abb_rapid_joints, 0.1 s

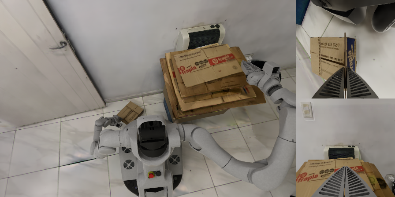R joints -143 -40 136 -114 102 -57 28, 336 -542 1042, 94 5 -35, 6 -100 0, 0. L joints 58 27 1 -69 89 -43 -24, 391 279 155, 36 -30 -88, -68 57 -47, 4. Camera -195 30 1735, 46 -3 -89, -8 -100 -1
T_ROB_R: MoveAbsJ [-143.0,-40.3,136.4,-114.2,102.3,-57.1,27.5], vmax, fine, tool0;
T_ROB_R: g_MoveTo 0.0;
T_ROB_L: MoveAbsJ [58.4,26.6,1.0,-69.4,89.0,-42.6,-23.6], vmax, fine, tool0;
T_ROB_L: g_MoveTo 3.6;

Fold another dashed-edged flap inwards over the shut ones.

T_ROB_L: MoveAbsJ [55.8,25.3,2.2,-67.7,89.0,-42.3,-27.9], vmax, fine, tool0;
T_ROB_L: g_MoveTo 0.0;
